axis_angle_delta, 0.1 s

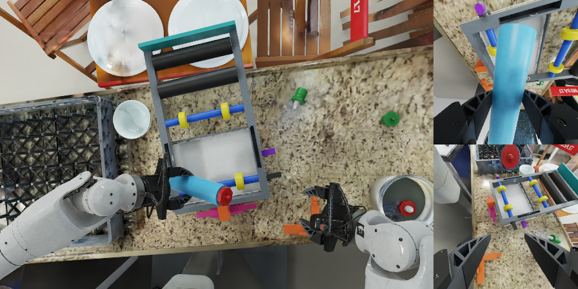R 326 -329 290, 8 55 -83, 100 -7 6, 64. L 367 -32 243, 0 -59 -81, 100 0 0, 53. Camera 476 -204 1101, 0 12 -99, 1 -99 -12

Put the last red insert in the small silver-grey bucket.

right position: 0.6 5.8 1.8; rotation: 0.98 0.00 -0.19 8.2; gripper: 6.4
left position: 0.0 0.0 0.0; rotation: 0.32 0.83 0.46 0.1; gripper: 1.1
